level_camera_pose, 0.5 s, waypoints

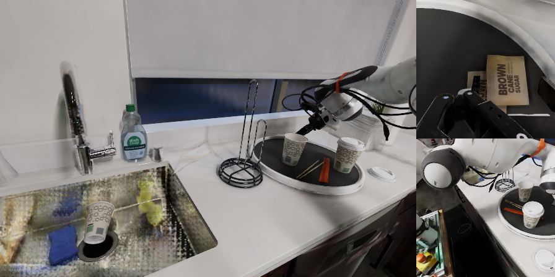R 466 375 936, -45 83 33, 67 7 74, 68. Camera 421, 3 40 92, 100 -7 0
R616594484455583533567507574068

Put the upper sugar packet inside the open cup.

R616597484453583531564507576069
